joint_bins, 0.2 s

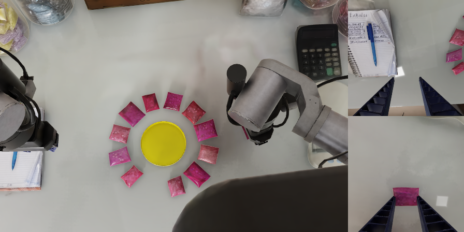R joints -40 -30 47 -84 -34 88 35, 341 -178 15, 5 -20 -98, -97 -24 0, 41. L joints -36 66 -40 -101 68 83 58, 330 312 122, 0 0 -100, -11 -99 0, 51. Camera 132 44 919, 28 -4 -96, -13 -99 0

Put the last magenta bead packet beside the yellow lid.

125 122 126 103 122 147 130 0 128 128 128 128 128 128 128 126
